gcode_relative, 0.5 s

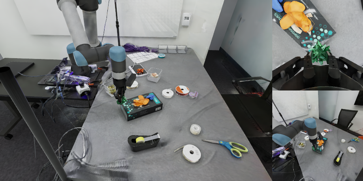R 424 -398 125, 0 1 -100, -24 -97 -1, 34. Camera 566 -1029 683, -7 78 -62, 100 8 0

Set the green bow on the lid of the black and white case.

G91 G1 X15.9 Y134.1 Z0.2 A0.1 B-0.2 C-10.7 S0.0
